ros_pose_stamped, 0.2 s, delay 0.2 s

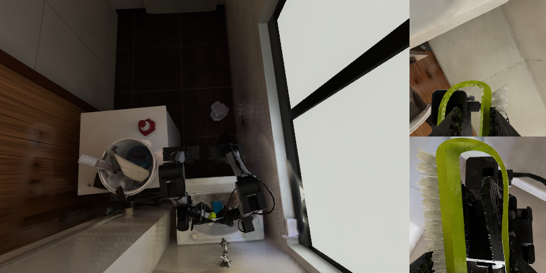R 351 26 153, 34 84 -43, -87 11 -48, 45. L 375 39 114, 25 -92 -30, 88 9 47, 20. Camera 133 -2 1228, -20 1 -98, 5 100 0
right_pose: {position: {x: 0.3505, y: 0.0258, z: 0.1527}, orientation: {x: -0.648, y: 0.542, z: 0.163, w: 0.509}}
right_gripper: {position: 0.0447}
left_pose: {position: {x: 0.3746, y: 0.0389, z: 0.1136}, orientation: {x: 0.634, y: 0.497, z: -0.228, w: 0.546}}
left_gripper: {position: 0.0203}

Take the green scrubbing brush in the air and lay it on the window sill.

right_pose: {position: {x: 0.3436, y: 0.0281, z: 0.1482}, orientation: {x: -0.645, y: 0.548, z: 0.183, w: 0.500}}
right_gripper: {position: 0.0395}
left_pose: {position: {x: 0.3744, y: 0.0370, z: 0.1171}, orientation: {x: 0.633, y: 0.491, z: -0.233, w: 0.552}}
left_gripper: {position: 0.0015}
